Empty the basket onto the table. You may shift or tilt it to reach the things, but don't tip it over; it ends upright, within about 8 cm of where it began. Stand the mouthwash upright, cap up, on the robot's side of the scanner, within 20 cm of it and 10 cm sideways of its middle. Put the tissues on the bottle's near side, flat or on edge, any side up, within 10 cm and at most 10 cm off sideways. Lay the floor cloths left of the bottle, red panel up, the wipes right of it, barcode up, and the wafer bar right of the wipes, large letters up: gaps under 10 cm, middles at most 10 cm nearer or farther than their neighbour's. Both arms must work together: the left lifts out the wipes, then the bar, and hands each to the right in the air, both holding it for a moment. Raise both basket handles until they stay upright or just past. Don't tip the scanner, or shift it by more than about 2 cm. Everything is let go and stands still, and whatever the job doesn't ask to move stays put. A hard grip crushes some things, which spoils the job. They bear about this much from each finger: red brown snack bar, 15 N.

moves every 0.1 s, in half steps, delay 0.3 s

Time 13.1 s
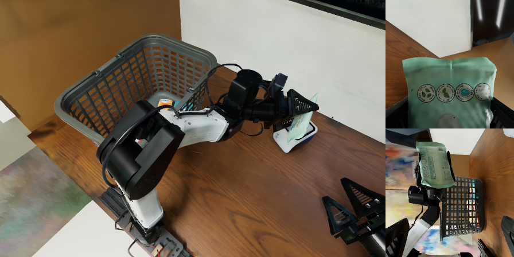C554 R576622300459504591504600498098 L574613342600507493505403475070

R490474506505494498500 L499496425473528499490
R492474507506494497500 L497482455484518496490
R494474506506496497500 L497474471492512494490
R497480505505496498500 L496470482498508492490
R496488503 L497472485499508493490
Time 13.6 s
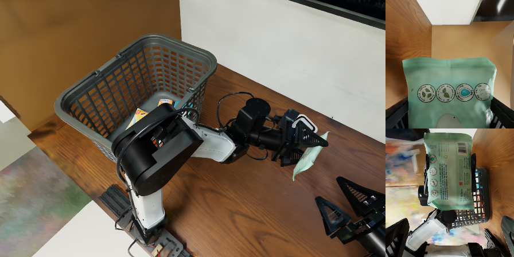C554 R573622300452503588498600496098 L577622322595505471505400500070

R497494501 L497470485500508491490
L499468486500508491490
L498474487502506492490
L498480492501504494490
L500482496503502495490
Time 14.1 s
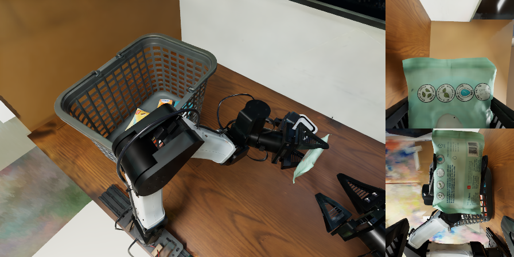C554 R572619301450501587499600498098 L576622321595504469505400503070

L499486497
L500486500
L499488502
L499488502
L499488502
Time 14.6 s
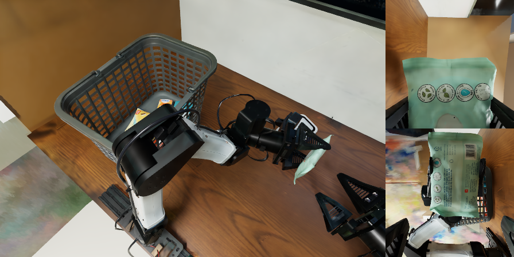C554 R572619301450501587499600498098 L576620319594502466503400503070

L499488502
L499490502
L501494503
hold
hold
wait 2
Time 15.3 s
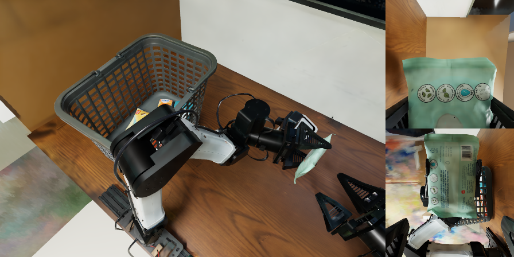C554 R572619301450501587499600498098 L576619319594501466502400502070

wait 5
R496500512
R491500520497502501500
R479498543496504503500
R474498561494506503500
R476502566494510503500
